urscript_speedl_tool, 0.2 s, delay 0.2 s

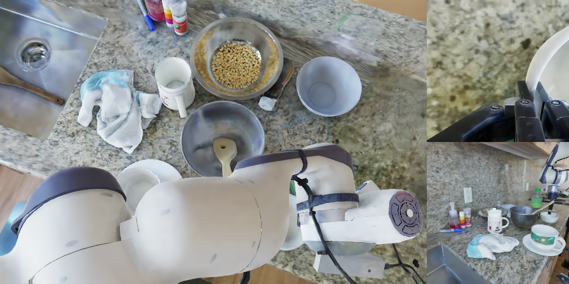R 228 918 67, -18 98 2, -98 -18 11, 7. Camera 1145, 0 96 28, 100 0 0

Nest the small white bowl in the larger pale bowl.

speedl(in_tool([0.011, 0.003, -0.122, 0.02, 0.02, 0.01]), a=5)
rq_move(255)
